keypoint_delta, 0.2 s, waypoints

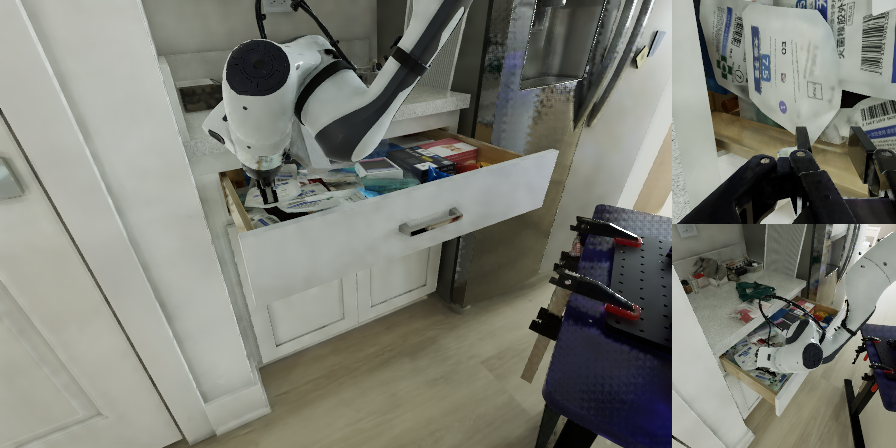R -166 271 625, -22 71 67, 23 71 -67, 32. Camera 194, -3 51 86, 100 6 0

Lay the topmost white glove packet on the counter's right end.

R492543510500497503502504497
